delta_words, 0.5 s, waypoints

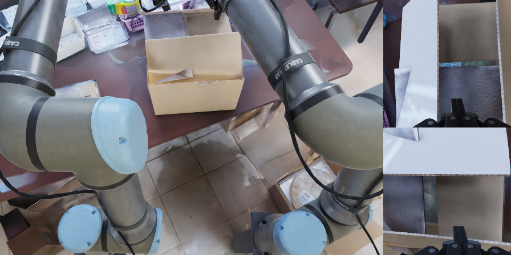R 73 649 639, -20 98 -2, 97 20 11, 0. L -77 645 666, 26 97 2, 12 -1 -99, 0. Camera 1005, 0 92 39, 100 0 0

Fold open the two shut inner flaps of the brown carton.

R right 1 down 54 near 11 tipaway 0 L down 52 near 2 open 1
